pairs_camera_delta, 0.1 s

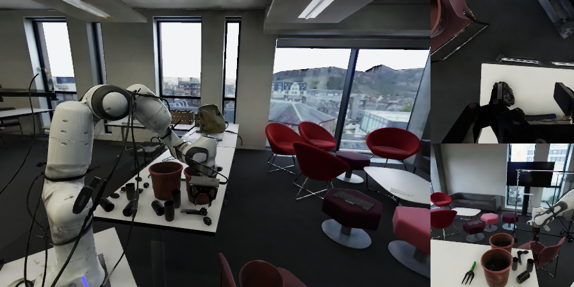R -63 302 1042, -9 97 22, -99 -10 3, 62. Camera 735, 3 -96 -28

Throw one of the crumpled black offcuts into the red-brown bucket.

position x=+16 y=+24 z=+46 rotation rx=+2.2 ry=-9.9 rz=-4.8 grip=+1
